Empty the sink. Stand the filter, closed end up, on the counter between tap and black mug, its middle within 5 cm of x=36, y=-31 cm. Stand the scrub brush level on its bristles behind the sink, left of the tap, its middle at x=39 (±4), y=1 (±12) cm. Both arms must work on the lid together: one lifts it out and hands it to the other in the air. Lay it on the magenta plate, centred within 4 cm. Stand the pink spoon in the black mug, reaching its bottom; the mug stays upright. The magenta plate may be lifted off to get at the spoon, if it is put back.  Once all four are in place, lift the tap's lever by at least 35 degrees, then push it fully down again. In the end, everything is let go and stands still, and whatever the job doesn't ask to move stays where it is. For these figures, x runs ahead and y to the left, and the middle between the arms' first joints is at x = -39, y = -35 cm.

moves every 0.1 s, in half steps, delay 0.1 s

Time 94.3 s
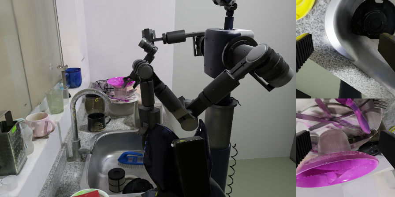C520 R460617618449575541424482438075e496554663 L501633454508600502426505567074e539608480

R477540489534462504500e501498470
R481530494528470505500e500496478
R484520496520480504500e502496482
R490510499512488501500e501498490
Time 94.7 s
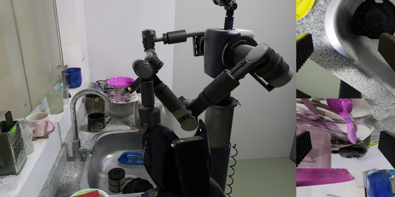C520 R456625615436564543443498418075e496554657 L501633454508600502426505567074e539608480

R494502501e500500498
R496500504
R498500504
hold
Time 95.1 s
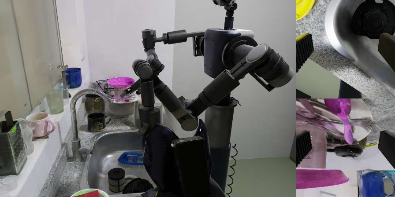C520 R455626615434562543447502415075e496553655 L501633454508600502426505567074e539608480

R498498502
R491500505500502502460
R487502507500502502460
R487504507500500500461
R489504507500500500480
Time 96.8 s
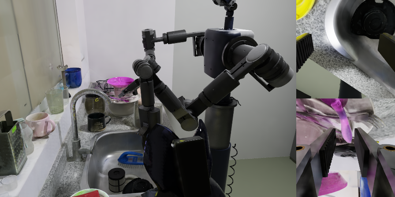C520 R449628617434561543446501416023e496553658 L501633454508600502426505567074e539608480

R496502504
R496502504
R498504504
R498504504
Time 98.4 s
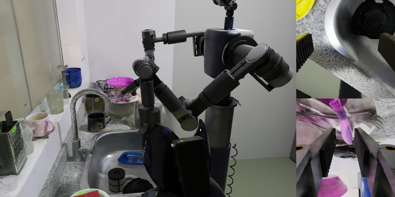C520 R447629619434561543446500416023e496554659 L501633454508600502426505567074e539608480

R496504504
R498504504
R498504502
R498504502
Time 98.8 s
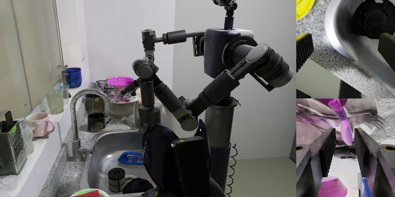C520 R447630619434561543446500416023e496554660 L501633454508600502426505567074e539608480

R498504502
R498504502
R498504504
R498504504
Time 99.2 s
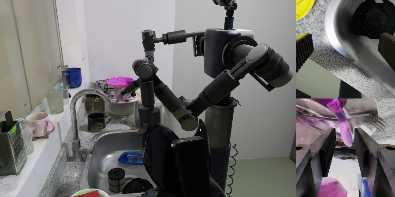C520 R446631619434561543446500416023e496555660 L501633454508600502426505567074e539608480

R498504502
R496504502
R496502502
R498502502
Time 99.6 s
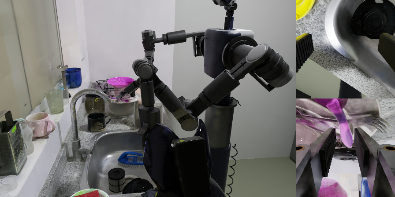C520 R445631620434561543446500416023e496555660 L501633454508600502426505567074e539608480

R498504502
R498504502
R498504502
R498504502
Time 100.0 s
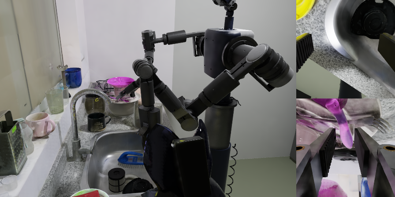C520 R445632620434561543446500416023e496555661 L501633454508600502426505567074e539608480

R498504504
R498504504
R498504502
hold
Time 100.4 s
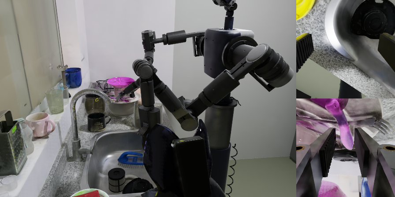C520 R444633621434561543446500416023e496556661 L501633454508600502426505567074e539608480

hold
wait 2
R500500500500500500495
R500500500500500500495
R500500500500500500492
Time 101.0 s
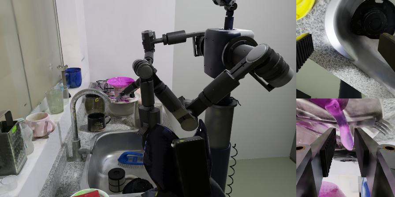C520 R444633621434561543446500416020e496556661 L501633454508600502426505567074e539608480

R500500500500500500492
R500500500500500500495
R500500500500500500493
R500500500500500500506
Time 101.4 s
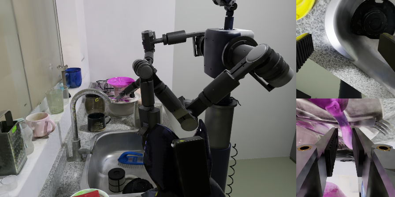C520 R444633621434561543446500416017e496556661 L501633454508600502426505567074e539608480

hold
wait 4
R500490500
R500482500
R500468482
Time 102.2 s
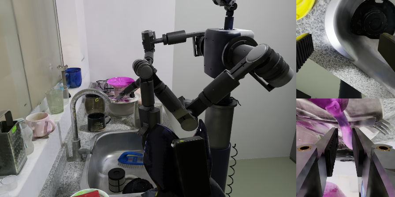C520 R444632621434561543446501416017e496555660 L501633454508600502426505567074e539608480

R502456462
R502456448496502502500
R499460441494504503500
R493462439489508507500
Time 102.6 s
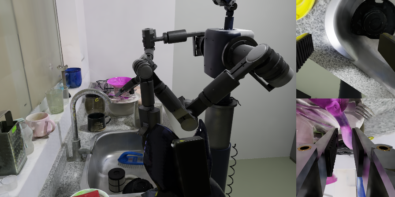C520 R444624614434562543445499417017e496552655 L501633454508600502426505567074e539608480

R489464440487510509500
R484464442485512508500
R482464442483514510500
R492478467491508507500
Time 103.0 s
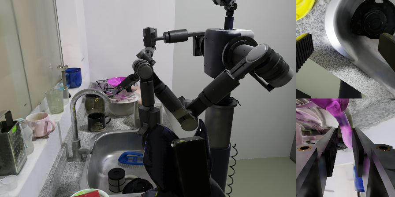C520 R442617602434562543438488422017e498550646 L501633454508600502426505567074e539608480

R499494488
hold
hold
hold
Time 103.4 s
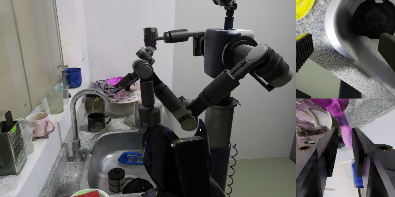C520 R441615598434562542437485424017e499550642 L501633454508600502426505567074e539608480

hold
R500500496496502500500e500502500
R502504482490504501500e500508498
R504510464479506504500e503518494
R506514448469508507500e503528492
R507514436461512508500e505536491
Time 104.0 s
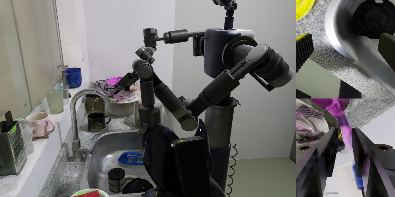C520 R441615594434564538434474429017e499552641 L501633454508600502426505567074e539608480

R506514426455518507500e508542487
R505512418447522506500e510548483
R506508414441526505500e514554485
R499502417437532505500e516556484
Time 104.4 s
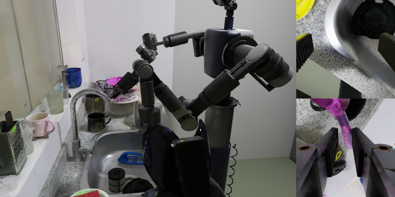C520 R441617578433571523428447455017e501561639 L501633454508600502426505567074e539608480

R495500423433538505500e518558484
R489496434431542502500e520560484
R480494447430546500500e522560484
R470492460430552498500e526560485
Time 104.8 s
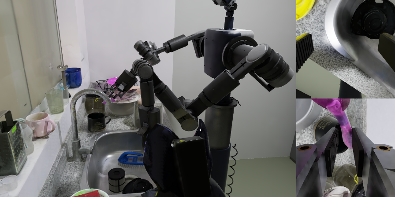C520 R438615562434575505426434510017e505572635 L501633454508600502426505567074e539608480

R466498480434554497500e528558483
R460502496436556495500e528556487
R456508511438556493500e528552487
R455516527442556494500e529550489
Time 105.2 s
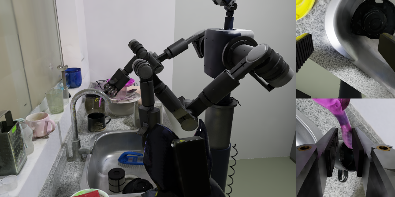C520 R429613559434575495443455569017e510584632 L501633454508600502426505567074e539608480

R455524541449556492500e529546489
R458530550455554493500e527540489
R464534554460552494500e525536491
R467534557466546494500e523530493
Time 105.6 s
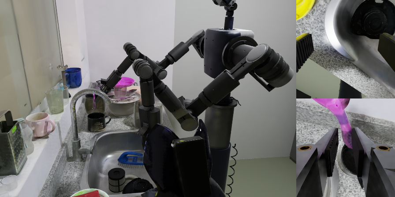C520 R419617568434575494479489597017e516593630 L501633454508600502426505567074e539608480

R474534551472538495500e521526494
R483532546476532495500e517522496
R488526535484524496500e512516497
R494516519492512497500e506506499
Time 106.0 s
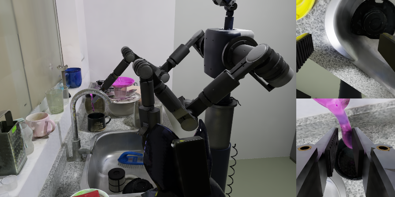C520 R413623578435576498507509599017e519598629 L501633454508600502426505567074e539608480

R499506506e502502500
hold
hold
hold
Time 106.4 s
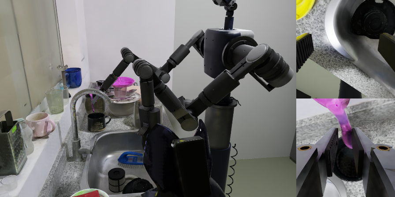C520 R413624580436577498510511599017e520600629 L501633454508600502426505567074e539608480

hold
R496530500e508510503
R492598499e523534511
R498652500e536552518
R509634505e532544516
R509564505e515520506
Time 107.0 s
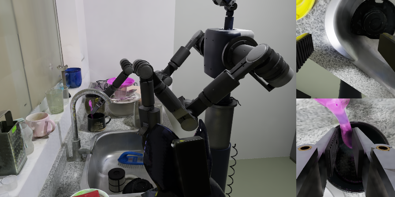C520 R412644579436576497510512599017e524605631 L501633454508600502426505567074e539608480

R504516502
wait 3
R500502500
R500504500
R500504500
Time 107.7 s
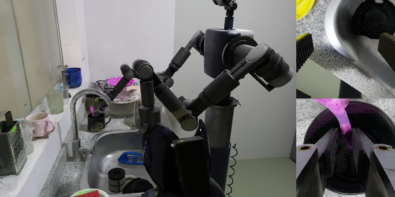C520 R412650579436577498510512599017e526608632 L501633454508600502426505567074e539608480

R500506500e486496519
R500506500e483494524
R497502508
R498504504
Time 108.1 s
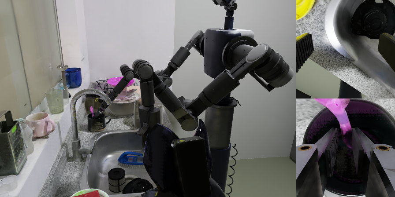C520 R412650579436577498510512599017e525607634 L501633454508600502426505567074e539608480

R500506500
R500506500
R500506500e488494517
R500506500e486492519
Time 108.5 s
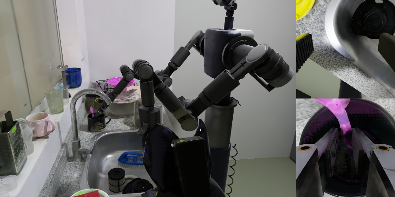C520 R412651579436577497510512599017e524607635 L501633454508600502426505567074e539608480

R500500500500500500500
R500500500
hold
hold
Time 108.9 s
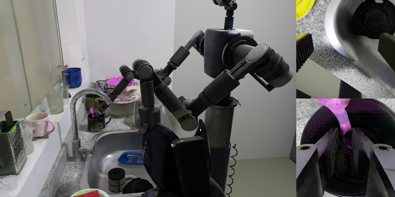C520 R412652579436577497510512599017e523606637 L501633454508600502426505567074e539608480

hold
R500500500502500500516
R500502500502500500516
R500500500500500500512
hold
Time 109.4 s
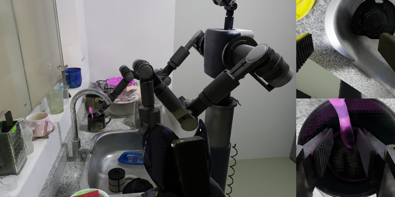C520 R412652579436577498511512599030e523606637 L501633454508600502426505567074e539608480

hold
hold
hold
R514476500
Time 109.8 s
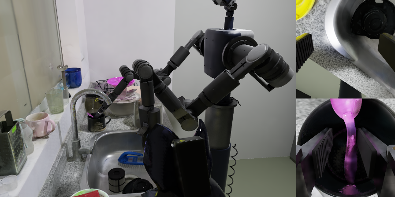C520 R412652579436577498511512599031e523606637 L501633454508600502426505567074e539608480

R530452499
R534442500
R534440500
R532442500e488492517
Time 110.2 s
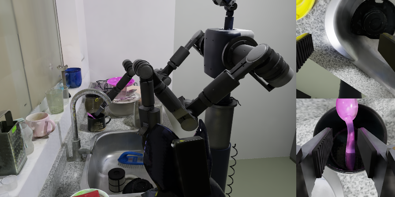C520 R418642579436577498511512599031e523606637 L501633454508600502426505567074e539608480

R532442500e484488516
R514464504
R500488500
hold
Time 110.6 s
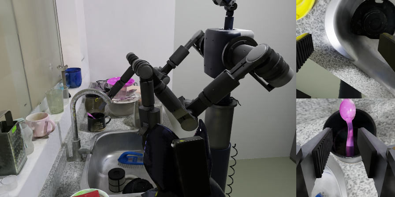C520 R423633579436577498511512599031e521605639 L501633454508600502426505567074e539608480

hold
L492510501500502500500e502504500
L472534503496510502500e510512499
L449566506494520503500e522524500
L438598517496528504500e532534502
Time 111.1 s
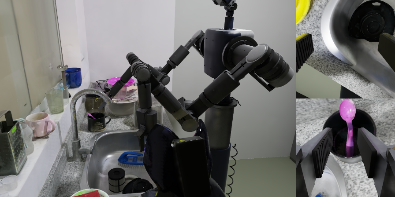C520 R423633579436577498511512599031e521605639 L496638454506600500430505571074e541610480

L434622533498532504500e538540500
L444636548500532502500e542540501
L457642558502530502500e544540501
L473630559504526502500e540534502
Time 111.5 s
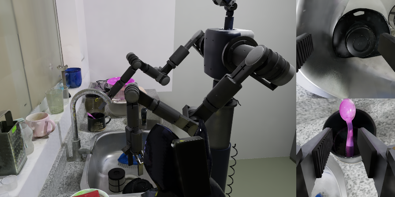C520 R423633579436577498511512599031e521605639 L481663463501600498448502585074e548617480

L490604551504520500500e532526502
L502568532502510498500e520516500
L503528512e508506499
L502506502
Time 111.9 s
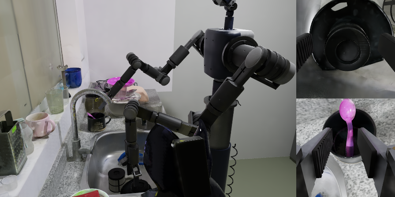C520 R423633579436577498511512599031e521605639 L478681471500600500458500591074e554622480

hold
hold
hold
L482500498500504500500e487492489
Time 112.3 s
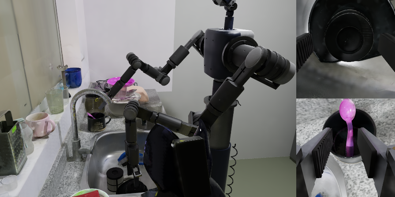C520 R423633579436577498511512599031e521605639 L478682471500600500458500591074e553621480

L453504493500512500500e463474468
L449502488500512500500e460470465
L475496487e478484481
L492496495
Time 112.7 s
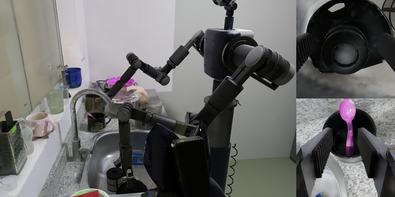C520 R423633579436577498511512599031e521605639 L471683471501600501464500593074e549618475

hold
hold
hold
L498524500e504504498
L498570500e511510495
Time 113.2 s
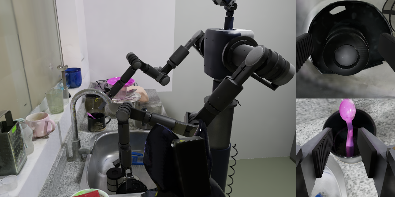C520 R423633579436577498511512599031e521605639 L470683470500600500464500593074e548618475

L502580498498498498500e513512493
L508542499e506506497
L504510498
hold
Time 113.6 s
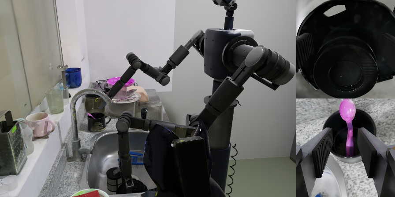C520 R423633579436577498511512599031e521605639 L471695470502600500464501593074e550619474

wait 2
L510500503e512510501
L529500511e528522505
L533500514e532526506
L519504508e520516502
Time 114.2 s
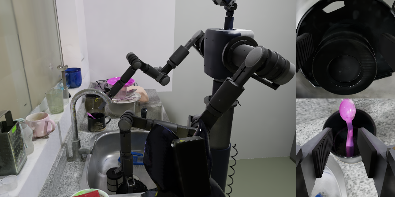C520 R423633579436577498511512599031e521605639 L473694471500600500463500593074e552621474

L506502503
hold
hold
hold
